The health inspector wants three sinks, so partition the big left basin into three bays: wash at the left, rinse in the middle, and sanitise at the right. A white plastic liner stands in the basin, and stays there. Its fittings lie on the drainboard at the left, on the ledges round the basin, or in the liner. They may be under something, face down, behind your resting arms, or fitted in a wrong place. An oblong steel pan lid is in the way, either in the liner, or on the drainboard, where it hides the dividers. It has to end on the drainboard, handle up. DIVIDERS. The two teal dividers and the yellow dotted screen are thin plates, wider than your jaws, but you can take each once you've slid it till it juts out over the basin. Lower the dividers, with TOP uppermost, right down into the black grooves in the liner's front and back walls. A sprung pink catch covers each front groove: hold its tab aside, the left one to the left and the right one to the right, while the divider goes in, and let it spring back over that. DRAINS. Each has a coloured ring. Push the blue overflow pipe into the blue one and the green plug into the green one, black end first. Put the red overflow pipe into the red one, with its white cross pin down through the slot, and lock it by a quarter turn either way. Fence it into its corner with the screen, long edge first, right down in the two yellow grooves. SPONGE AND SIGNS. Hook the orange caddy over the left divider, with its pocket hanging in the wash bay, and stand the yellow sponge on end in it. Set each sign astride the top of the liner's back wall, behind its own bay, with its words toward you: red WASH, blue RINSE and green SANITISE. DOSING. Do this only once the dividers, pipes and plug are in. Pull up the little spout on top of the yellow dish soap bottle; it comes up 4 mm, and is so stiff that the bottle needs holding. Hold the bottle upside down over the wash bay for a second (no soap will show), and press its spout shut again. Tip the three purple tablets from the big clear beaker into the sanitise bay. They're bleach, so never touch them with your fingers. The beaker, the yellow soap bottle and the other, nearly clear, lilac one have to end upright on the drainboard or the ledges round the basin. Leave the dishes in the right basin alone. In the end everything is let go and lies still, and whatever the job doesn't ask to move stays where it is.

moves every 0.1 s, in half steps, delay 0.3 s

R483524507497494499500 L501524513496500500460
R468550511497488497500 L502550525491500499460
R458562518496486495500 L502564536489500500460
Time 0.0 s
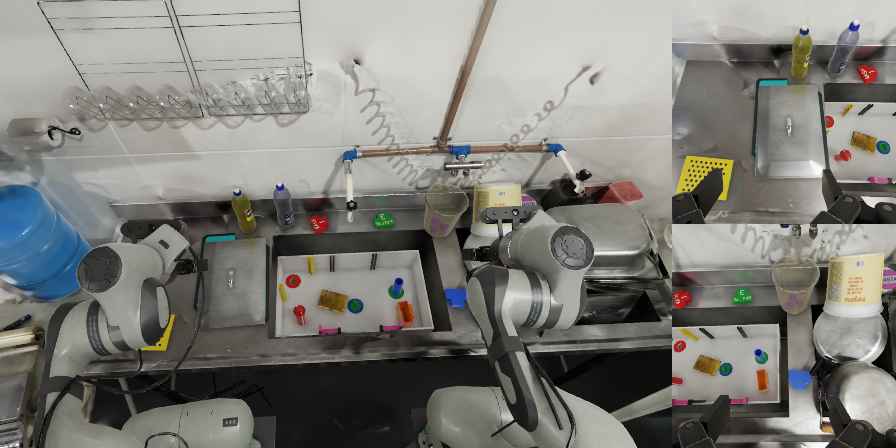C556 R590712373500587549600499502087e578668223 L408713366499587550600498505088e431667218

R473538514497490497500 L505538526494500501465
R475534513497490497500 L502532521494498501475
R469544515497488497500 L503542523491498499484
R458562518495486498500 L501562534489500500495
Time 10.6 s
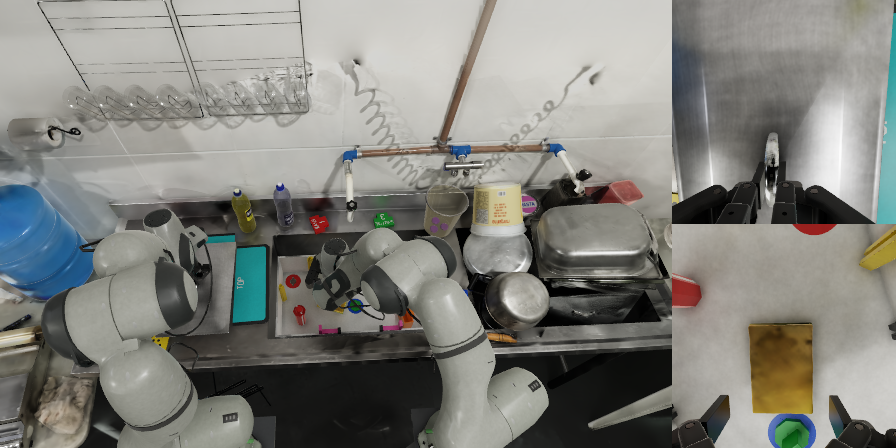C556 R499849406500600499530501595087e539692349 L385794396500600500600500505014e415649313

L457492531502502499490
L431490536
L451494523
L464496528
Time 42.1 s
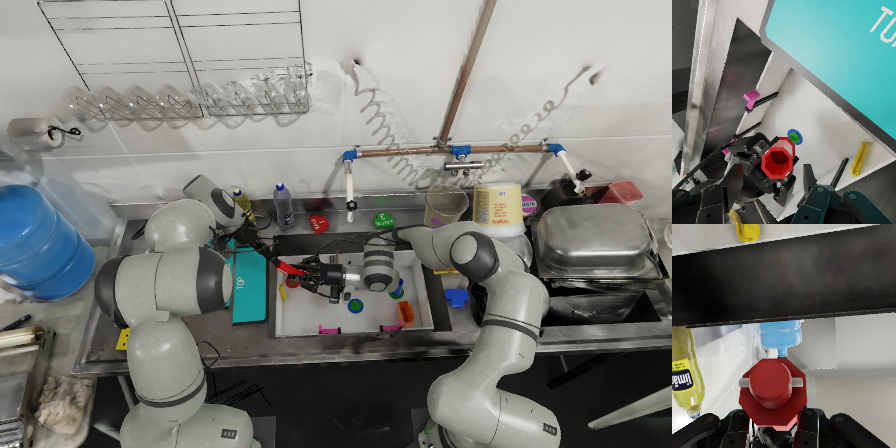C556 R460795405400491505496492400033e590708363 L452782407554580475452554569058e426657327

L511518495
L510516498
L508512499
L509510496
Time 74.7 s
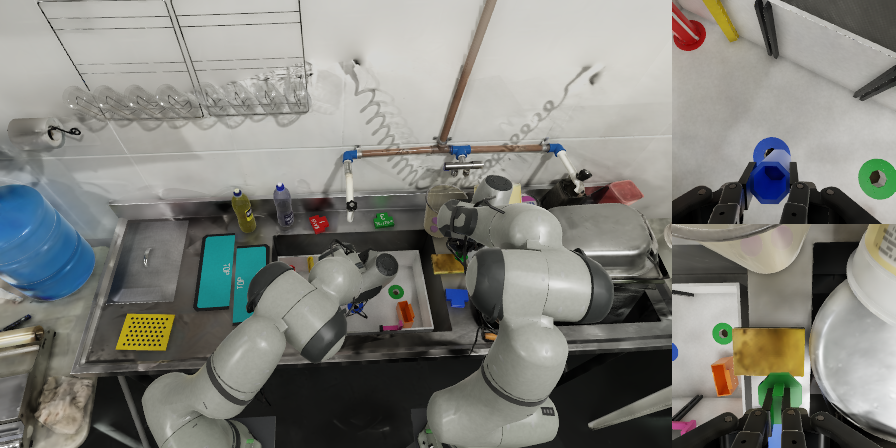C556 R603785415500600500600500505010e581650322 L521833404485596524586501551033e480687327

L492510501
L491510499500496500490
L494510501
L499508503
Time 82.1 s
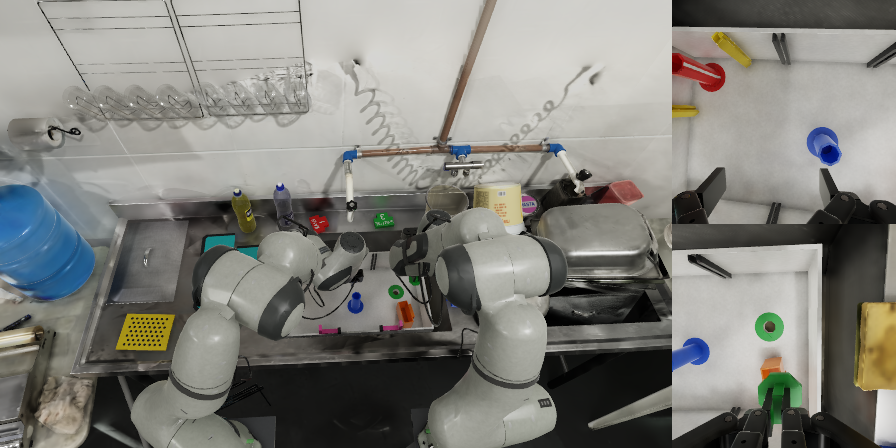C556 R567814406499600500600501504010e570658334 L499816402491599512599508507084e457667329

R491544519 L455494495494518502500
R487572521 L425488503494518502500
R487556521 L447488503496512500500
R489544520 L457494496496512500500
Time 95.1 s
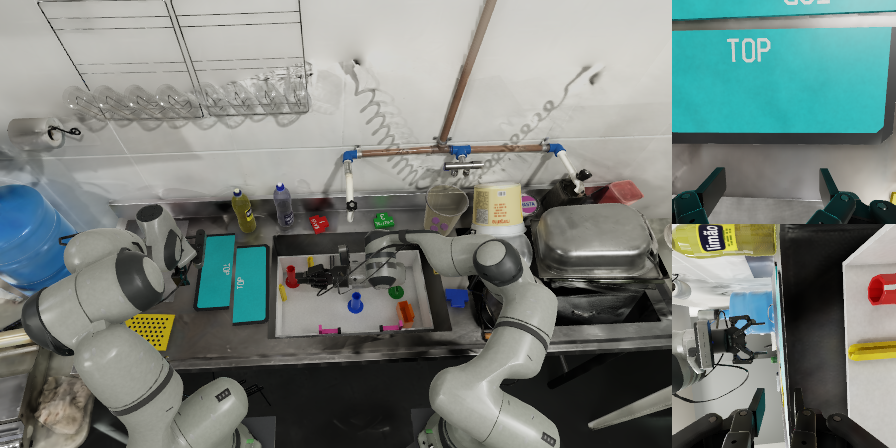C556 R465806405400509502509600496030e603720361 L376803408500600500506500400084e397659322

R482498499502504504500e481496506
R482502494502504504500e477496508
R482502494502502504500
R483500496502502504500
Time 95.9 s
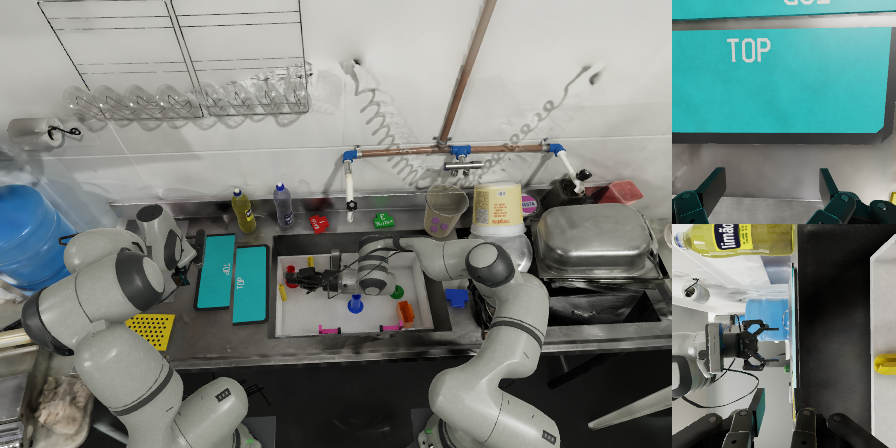C556 R457805405400500508500600499030e600726362 L376803408500600500506500400084e397659322

R498504494
R498504496
hold
hold
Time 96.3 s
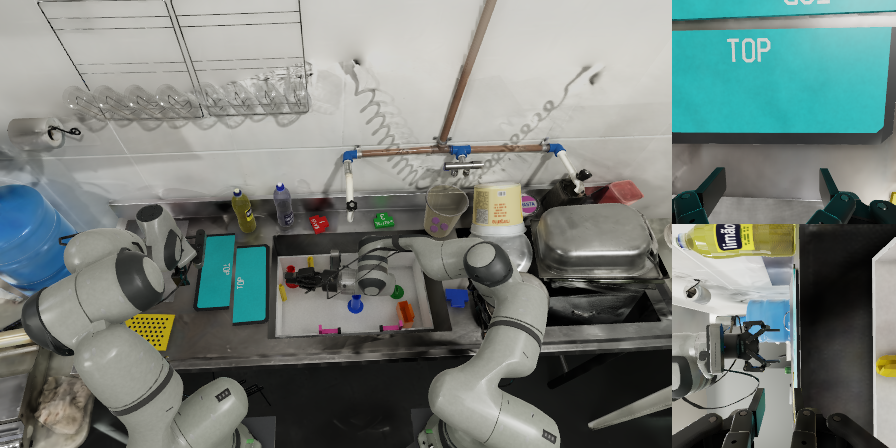C556 R457805405400500509500600500030e599725363 L376803408500600500506500400084e397659322

hold
hold
hold
L500518500
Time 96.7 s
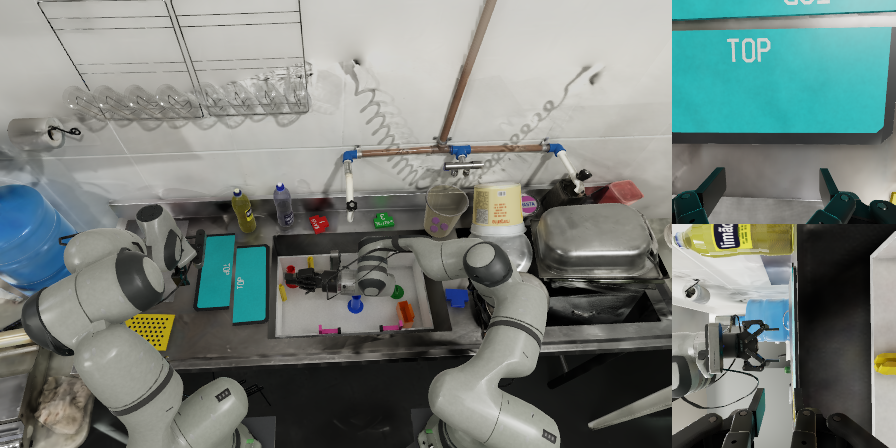C556 R457805404400500508500600499030e599725363 L376803408500600500506500400084e397660322

L500534500
L500540500
L497528503
L497516503
L499516503
L499516503
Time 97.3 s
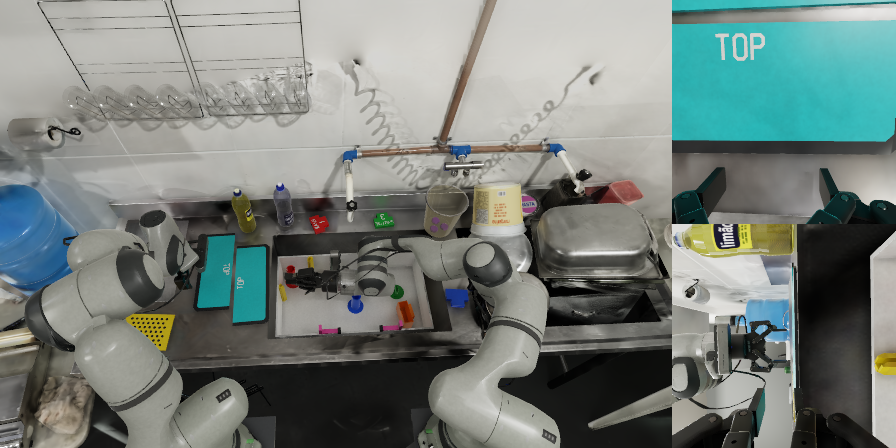C556 R457805404400500508500600499030e599725363 L377809408501600500506500400084e395662324

L497512503
L496508502
L499508503
L499510503
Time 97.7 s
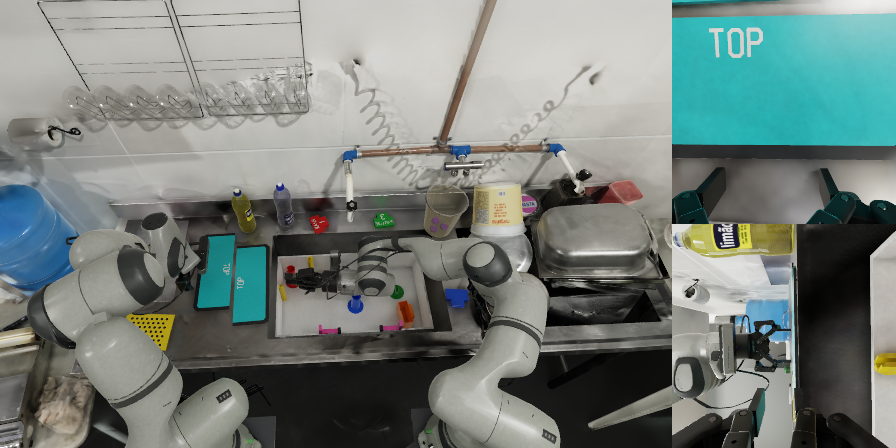C556 R457805404400500508500600499030e599725363 L376812408500600500506500400084e394664326

L499508503
L498508501
L499506503
L499506503
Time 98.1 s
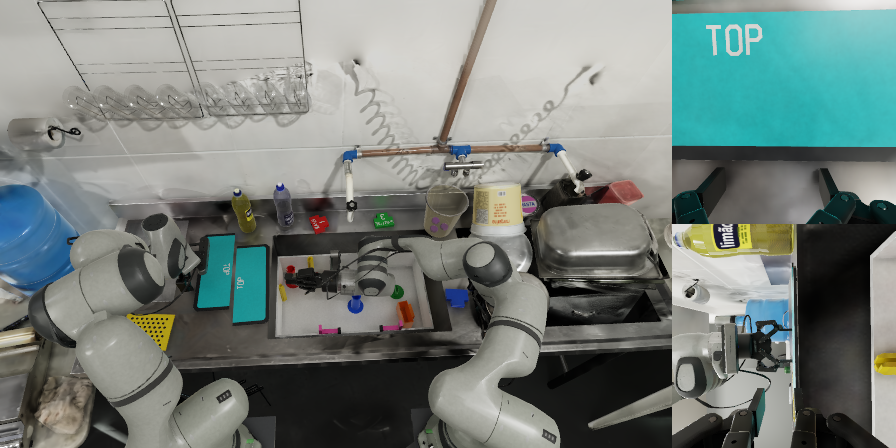C556 R457805404400500508500600499030e599725363 L376814408500600500506500400084e394664327

L499504503
L498506501
L498506501
L498506501
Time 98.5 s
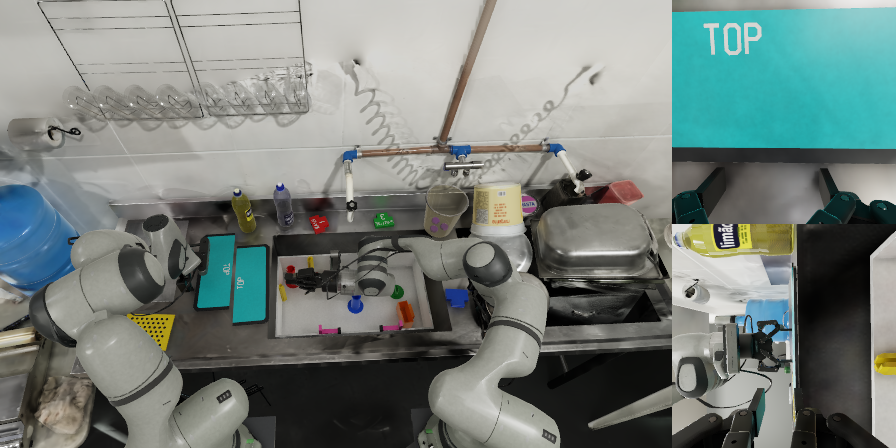C556 R457805404400500508500600499030e599725363 L376814408500600500506500400084e394665327

L498506501
L498506501
L498506501
L498506501
L498506501
L498506501
L498506501
L498506501
L498506501
L498506501
L498504501
L498502501
L498498501
L505498502
L514500503
L525500502500504500500
L532500499
L536498493
L540500492
L540500492
L538498493
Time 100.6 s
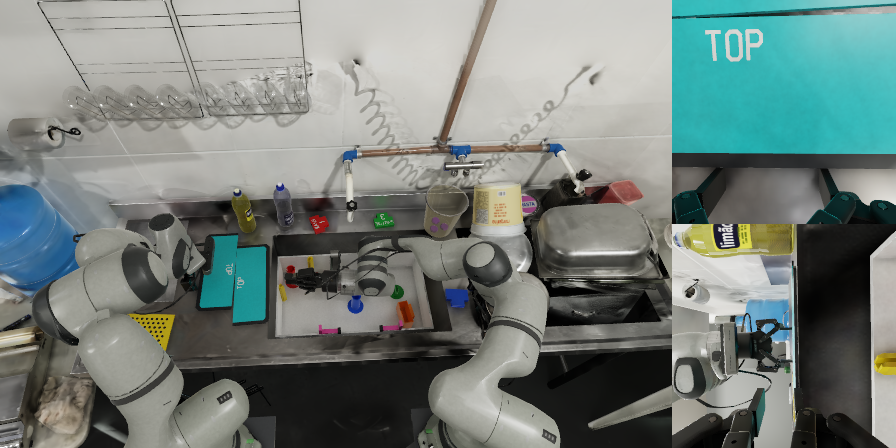C556 R457805404400500508500600499030e599725363 L381814408500600500504500400084e396665328

L534498494
L532500493
L518500497
L507498497
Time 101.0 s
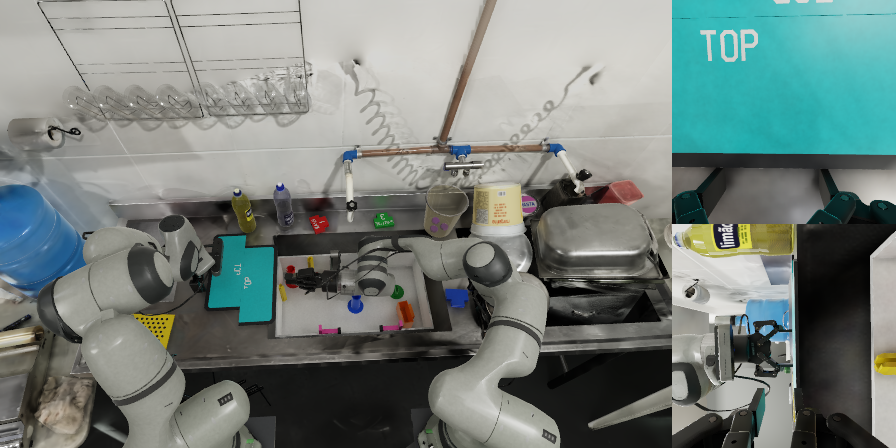C556 R457805404400500508500600499030e599725363 L388814407500600500504500400084e398663328

L497474499
L493448499
L494456496
L500484496
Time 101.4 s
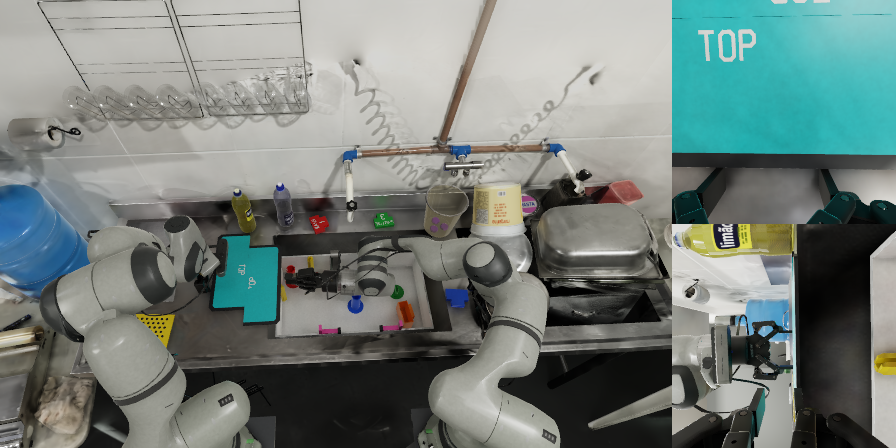C556 R457805404400500508500600499030e599725363 L391814407500600500504500400084e400662327

L508508499
hold
L498492501
L499494498
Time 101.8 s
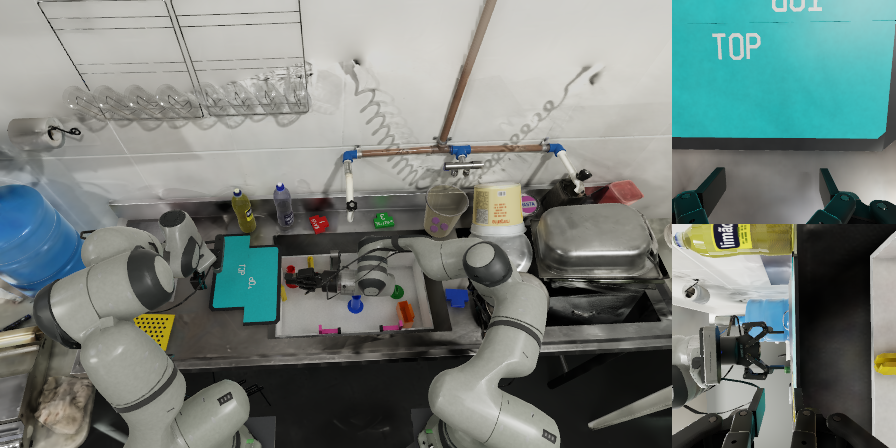C556 R457805404400500508500600499030e599725363 L390808406500600500504500400084e401659324

hold
hold
hold
hold
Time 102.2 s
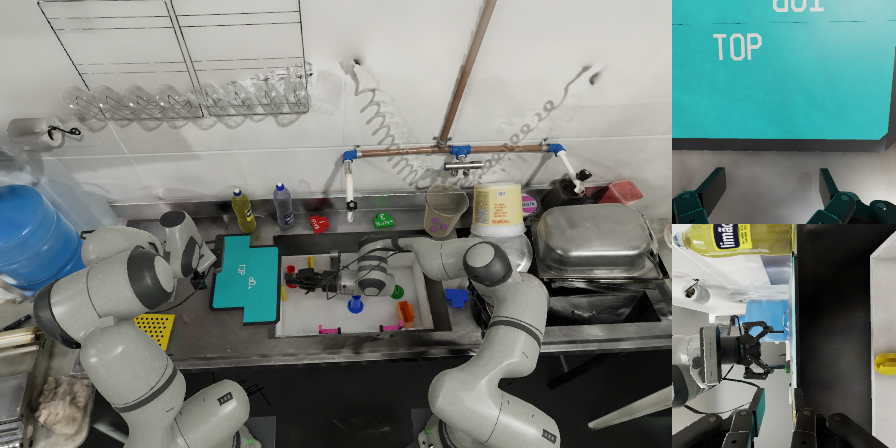C556 R457805404400500508500600499030e599725363 L390808407500600500504500400084e401659324

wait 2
R487512499
R475520498501498502500
R471522497
R477514501e464498507
R484504504e470486506
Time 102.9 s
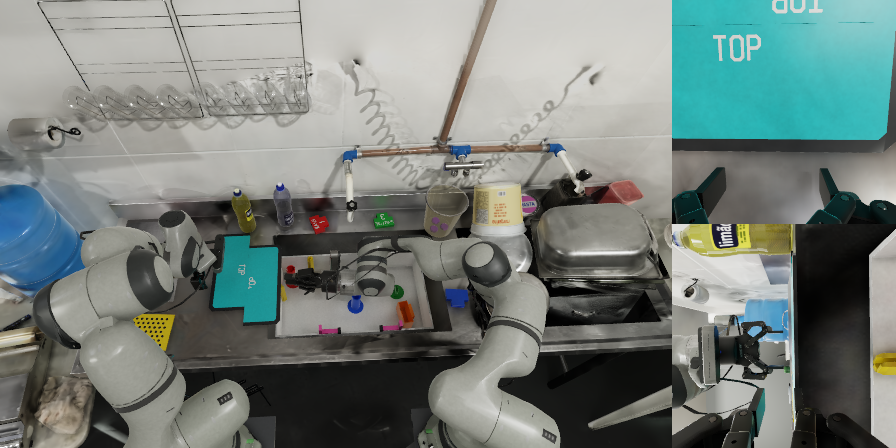C556 R456806404400500508500600499030e597725363 L390808407500600500504500400084e401659324

R484502504
R489504500
R494506501
R493504503e484494503
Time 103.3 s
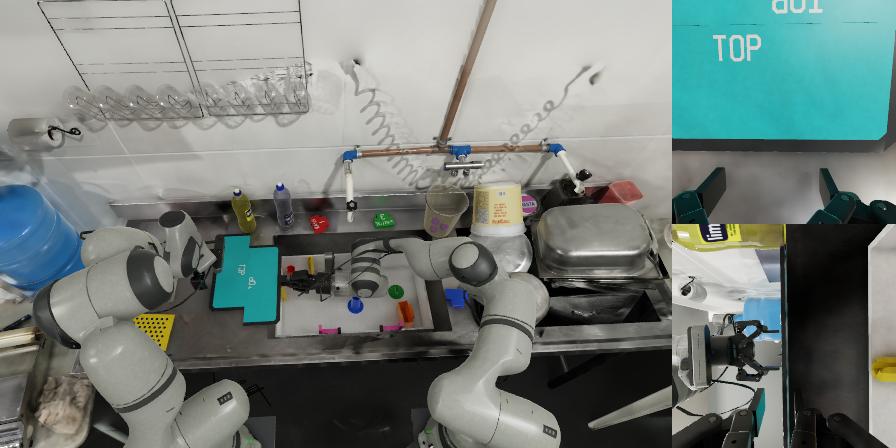C556 R451809404400499507499600500030e591726364 L390808407500600500504500400084e401659324

R486504502e476492504
R483506501
R490504502
R503502501
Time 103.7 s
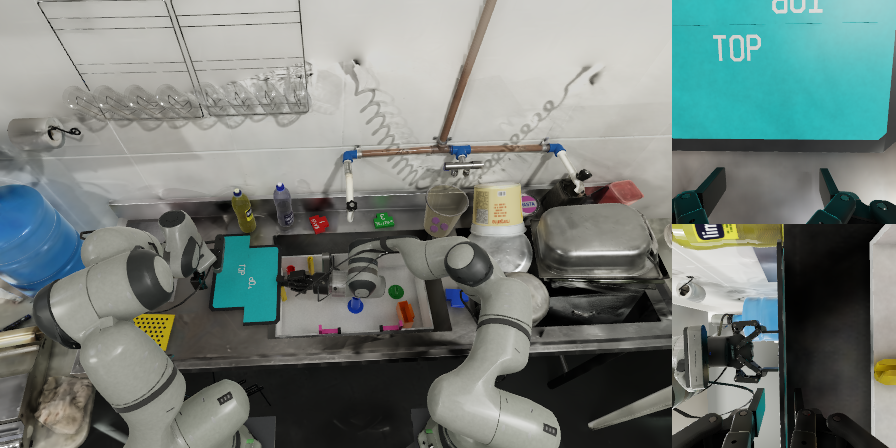C556 R448810404400499507499600500030e588726365 L390808407500600500504500400084e401659324

R504502500
hold
hold
hold
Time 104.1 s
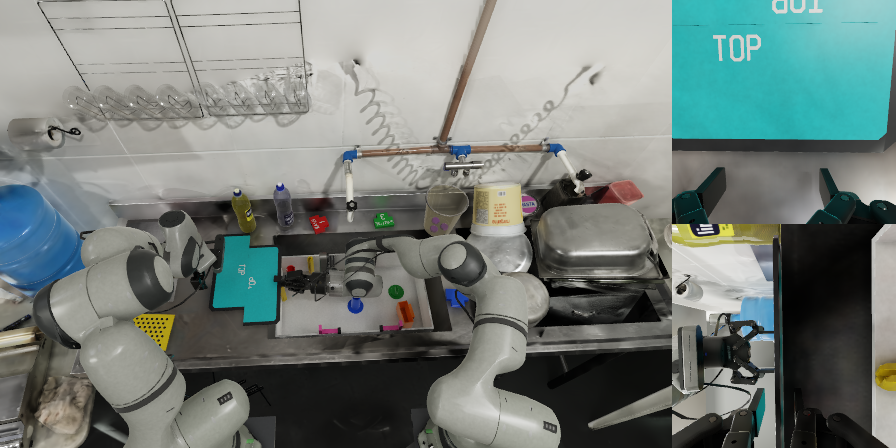C556 R447810405400500507500600500030e585725365 L390808407500600500504500400084e401659324

hold
hold
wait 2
R500500500500500500470
R502500499500500500470
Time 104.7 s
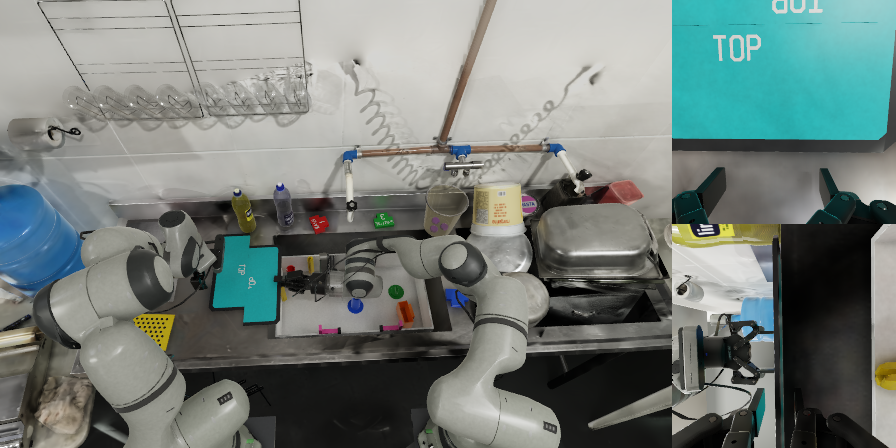C556 R447810404400499508499600500030e586726365 L390808407500600500504500400084e401659324

R500500500500500500473
R500500500500500500483e489488500
R498500501500500500492e487488501
R498500501500500500494
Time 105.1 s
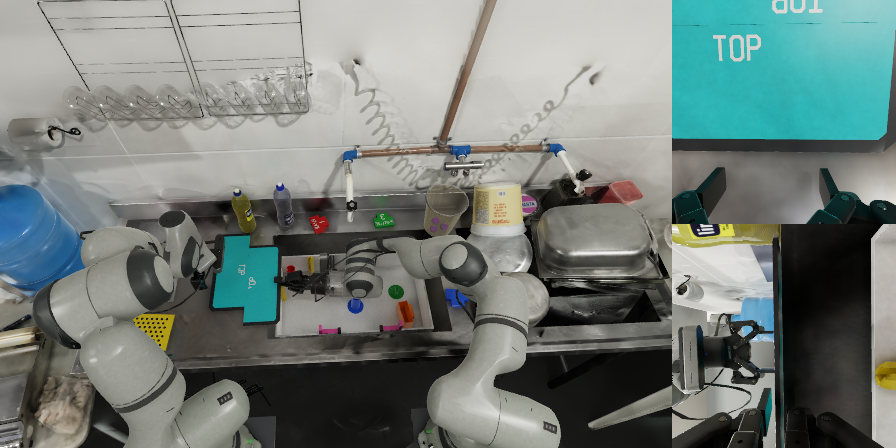C556 R447810404400499508499600500008e586725365 L390808407500600500504500400084e401659324

R498500501499498498494
R501500502500500500494
hold
hold
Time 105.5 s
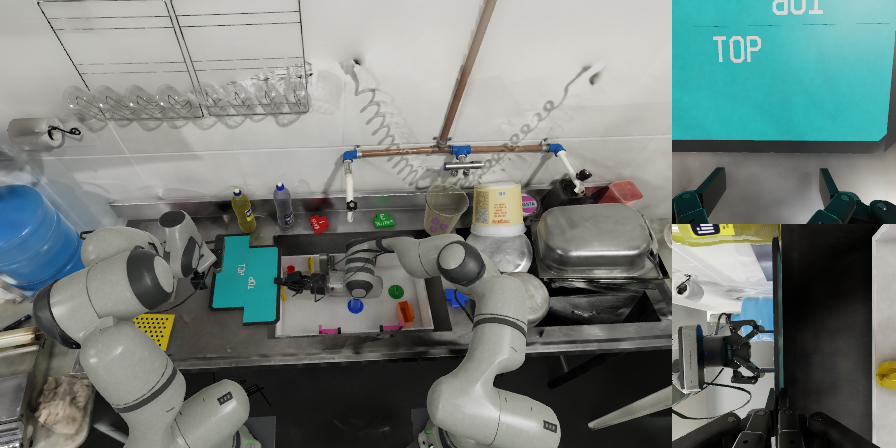C556 R447810404400500507500600500005e585725365 L390808407500600500504500400084e401659324

hold
hold
hold
R506470499 L515488500491490493460
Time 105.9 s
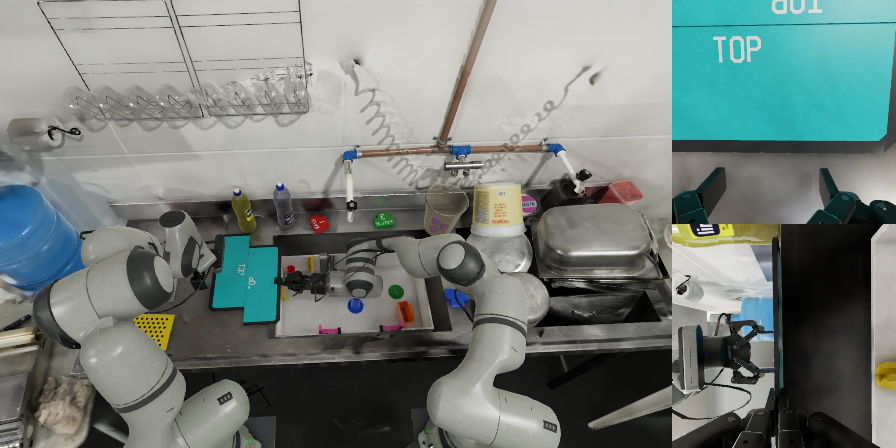C556 R447810404400500507500600500005e585724365 L390808407500600500504500400084e401659324

R513442501 L528476499482476488460
R528424504492500506494 L531468506479474487460
R538432508483500511494 L526474504482478488460
R534454507486500513494 L518488501487482490468
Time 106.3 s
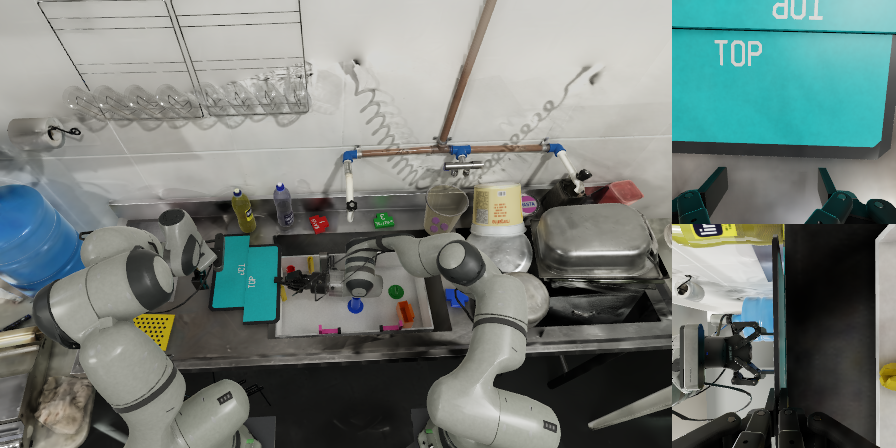C556 R447807405400499507499600500005e586722365 L392807406504600496510496401077e401659324

R534456507482498514494 L519486503485480491478
R534444509477498516494 L523482503483478490488
R532452508482498514494 L520482507485484491500
R536456509483500516494 L518484506488482492500
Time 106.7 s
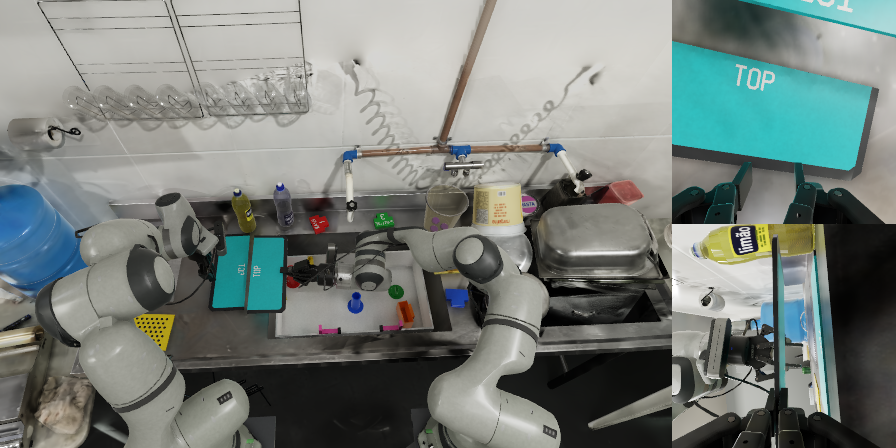C556 R455794407401492508491599487005e594715364 L398801406514598484527480406032e401660325

R536450509477500518494 L524484501485476491500
R533456510483500516494e525488492 L520484502488482492500
R537456510482500514494 L519482505485484491500
R535448511477498518494 L523482503483478490500
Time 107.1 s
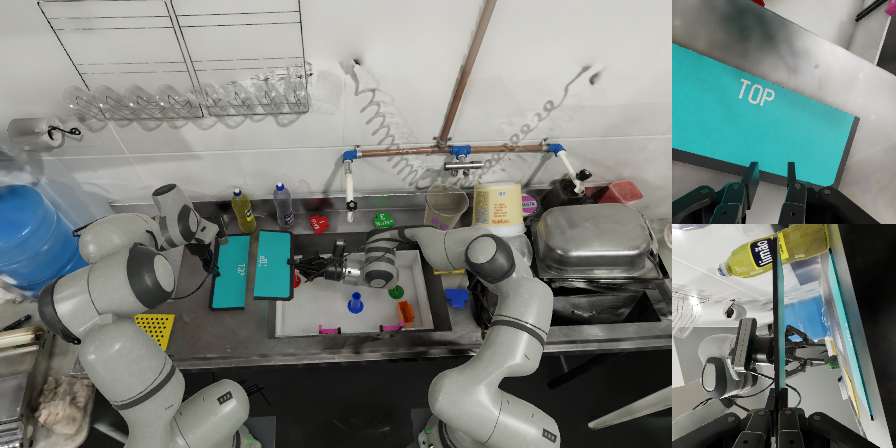C556 R461785410402483510481595474005e599713362 L402797406523595477538470413029e400661326

R530456509484500513494 L518484506485482491500
R519480503493500505494 L519482505485480491500
R500496496 L529478501482474488500
R492498497 L530474505479472487500
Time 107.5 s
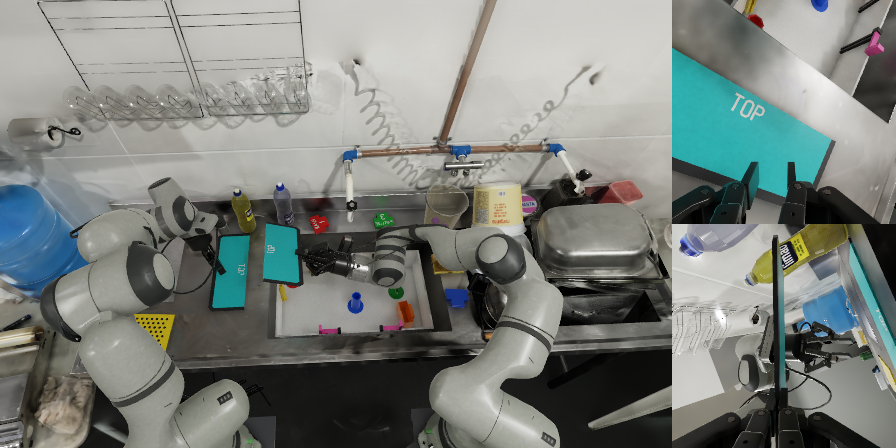C556 R469774413405472514469586461005e604711360 L407792406535589471547456424029e399663328

L528472505479472487500
R503498501 L530474505479472487500
L528474504479470487500
L528474504479470485500
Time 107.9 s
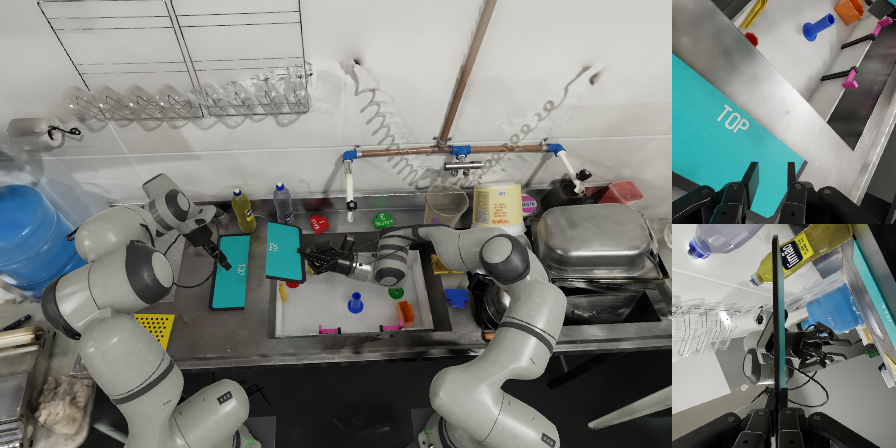C556 R469774413405472513469586460005e605710360 L414787406549580467556441442029e397665329

L529474503479472485500
L529476503477472488500
L530474505477472488500
L530474505479472487500
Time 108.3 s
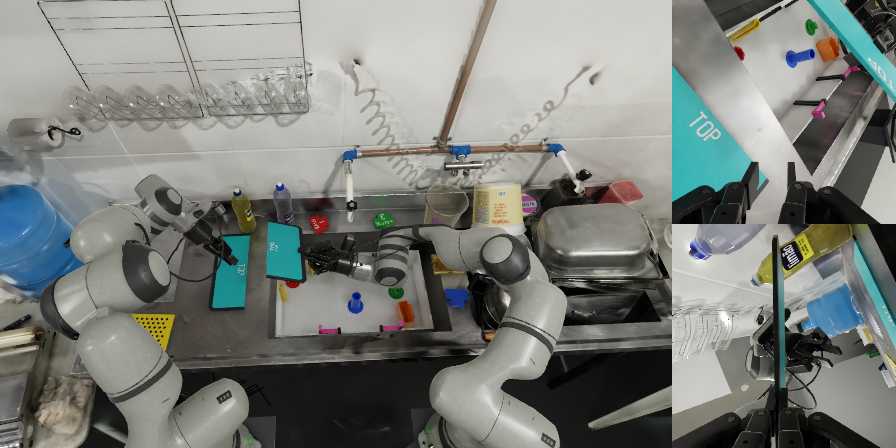C556 R469774413405472513469586460005e606710360 L420781406563570467560429462029e395667330

L528474504479472487500
L529476501479470487500
L530474500479470487500
L530474500479470487500
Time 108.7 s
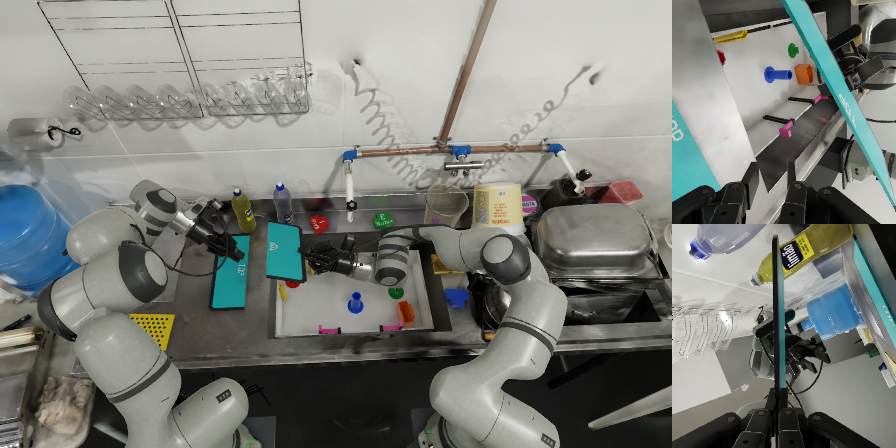C556 R469774413405472513469586460005e606710360 L427774407578557473556418490029e394667329

L531474502479472487500
L529478501480474489500
L524482501483478492500
L518486501487482495500
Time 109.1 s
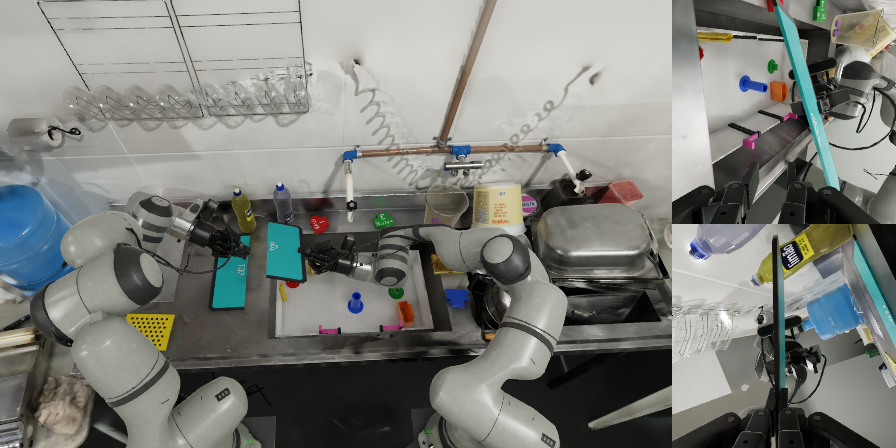C556 R469774413405472513469586460005e606710360 L434768408588544483547413515029e393665327

L509494501492490497500
L507496501495492498500
L507496501492490497500
L511494500492488497500
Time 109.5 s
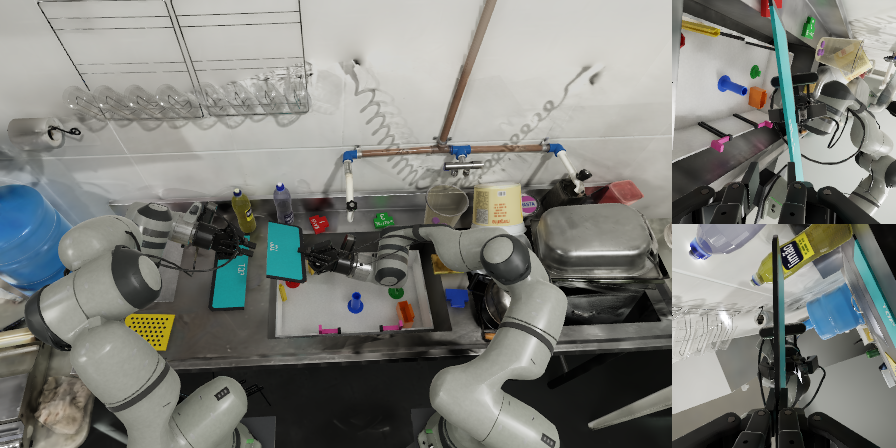C556 R469774413405472513469586460005e606710360 L438764408592538490539413528029e394663324

L511494500492490497500
L510494502492490497500
L508496503492490497500
L504500500496494500500
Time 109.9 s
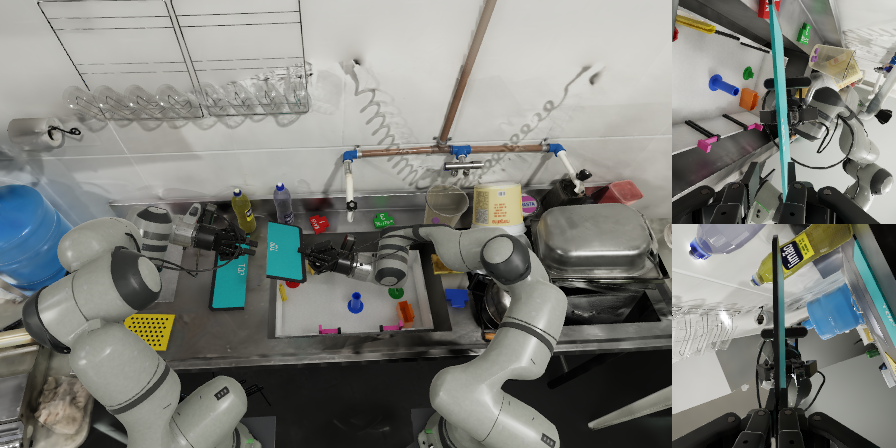C556 R469774413405472513469586460005e606710360 L440762408594535495534413535029e395661323

hold
hold
L498504501
L497506499
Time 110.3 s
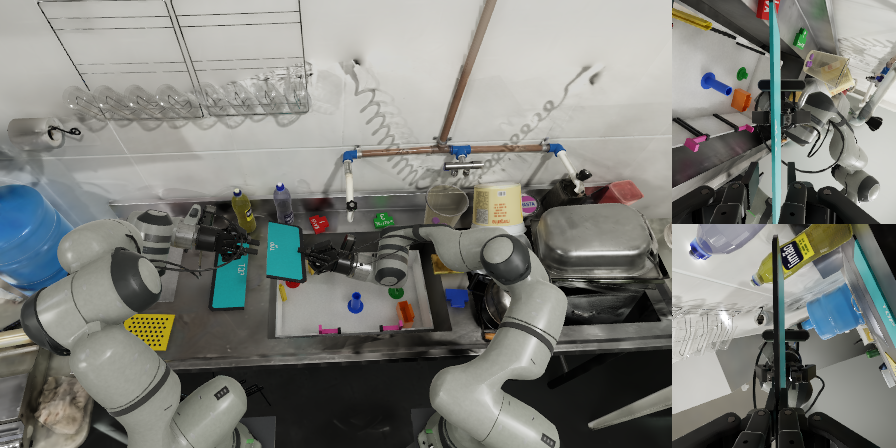C556 R469774413405472513469586460005e606710360 L441761408595533498531414540029e395660322

L497504499
hold
hold
hold
L517508499
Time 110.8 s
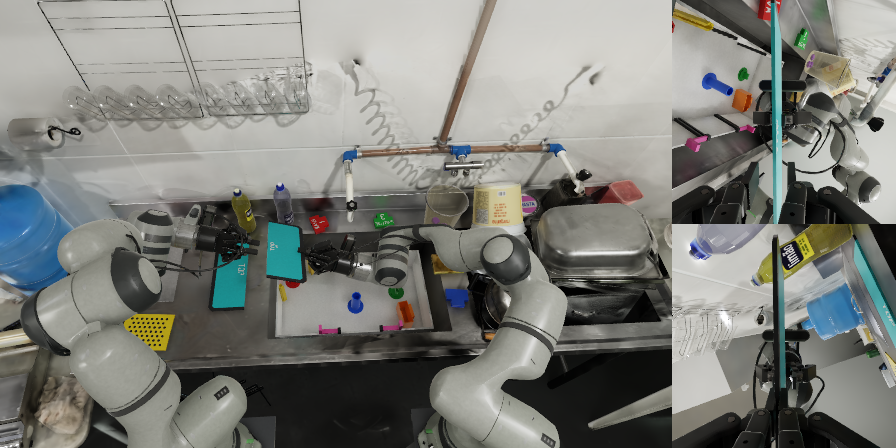C556 R469774413405472513469586460005e606710360 L441762408594533498531414540029e396660322

L532514499
L541516500501500497500
L522508500
L511504500
L513504499
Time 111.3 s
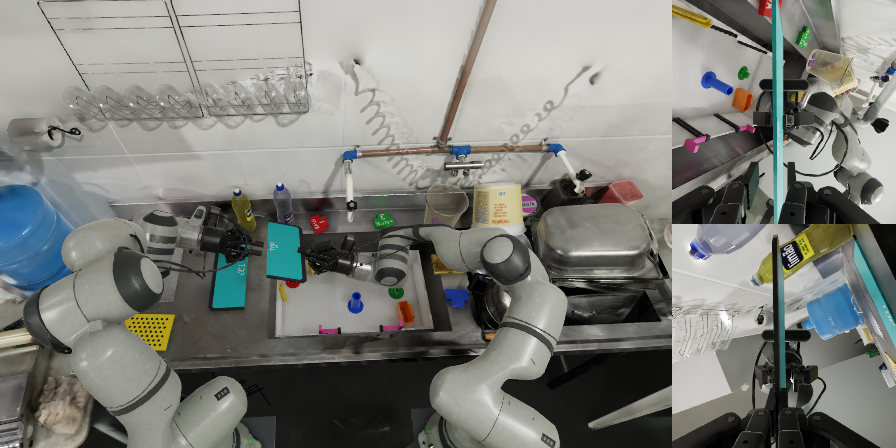C556 R469774413405472513469586460005e606710360 L445763408594533497531414540029e396660323

L522504500
L518506501
L513504501
L513504499
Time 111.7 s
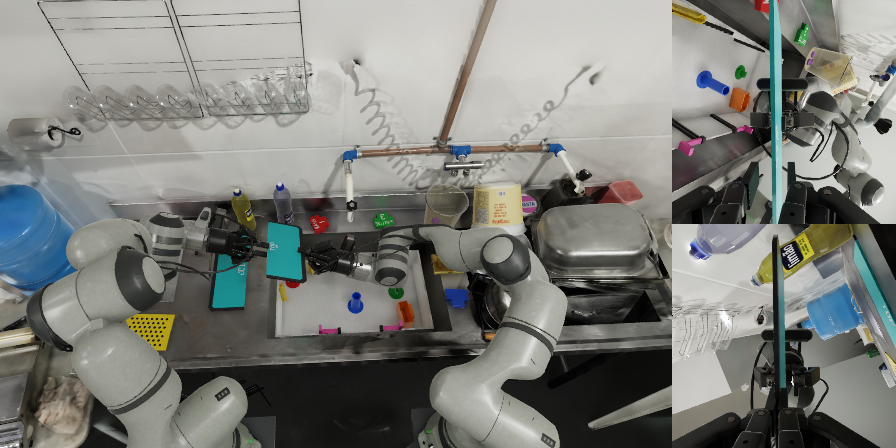C556 R469774413405472513469586460005e606710360 L449765408595532497530414540029e397661323

L515504500
L512504502
L505502502
hold
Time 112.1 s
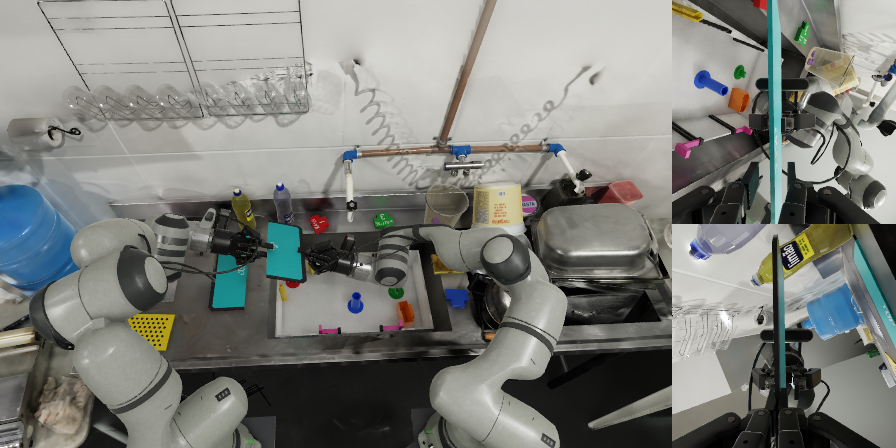C556 R469774413405472513469586460005e606710360 L451766408595532497531414540029e398661324

hold
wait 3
L500500500500498500470
L499500498500500500470
L501498497500500500473
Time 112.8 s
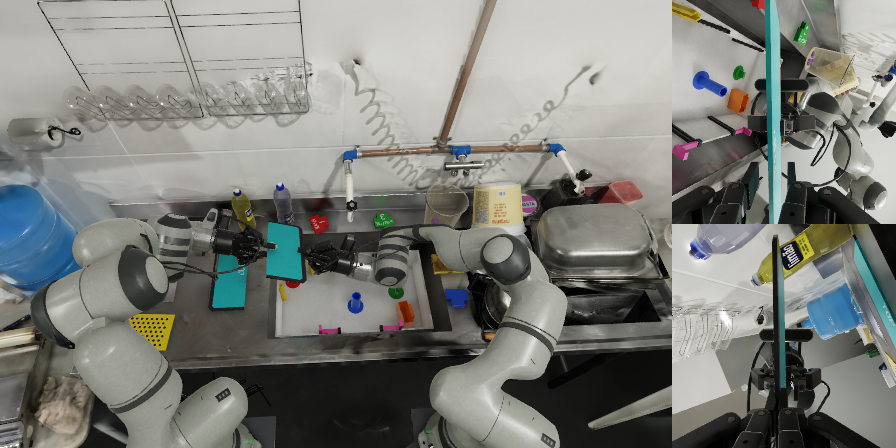C556 R469774413405472513469586460005e606710360 L452766408595532498530413540029e398661324

L502498499500500500483
L500498500500500500493
L500500500500500500495
L500500500500500500495
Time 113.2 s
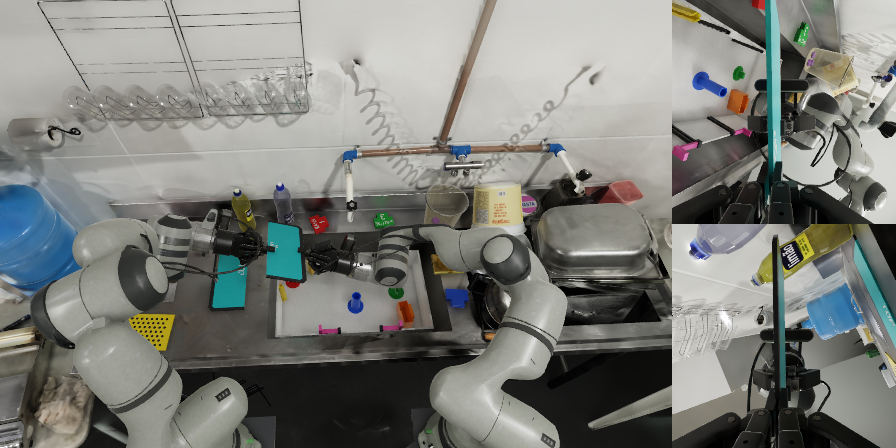C556 R469774413405472513469586460005e606710360 L452766408595532498530413540006e398661324

L500500500500500500495
R500500500500500500520
R500500500500500500520
R500500500500500500519
R500500500500500500510
